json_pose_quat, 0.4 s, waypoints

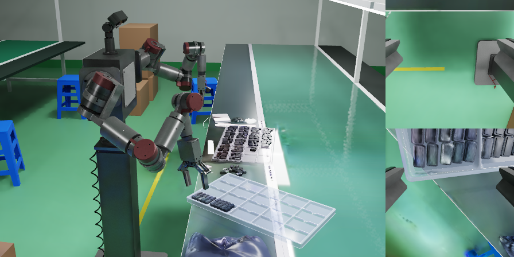R 381 -384 76, 21 -9 -97, 77 -60 21, 82. L 322 460 134, 1 -3 -100, 1 -100 3, 83. Camera 518 -1835 856, -10 93 -34, 99 11 0
{"right": {"position": [0.381, -0.384, 0.076], "rotation": [0.084, 0.892, 0.438, 0.074], "gripper": 0.082}, "left": {"position": [0.322, 0.460, 0.134], "rotation": [0.014, 1.000, 0.003, 0.004], "gripper": 0.083}}

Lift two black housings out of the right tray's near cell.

{"right": {"position": [0.396, -0.367, 0.071], "rotation": [0.116, 0.875, 0.466, 0.062]}, "left": {"rotation": [0.013, 1.000, 0.003, 0.004]}}
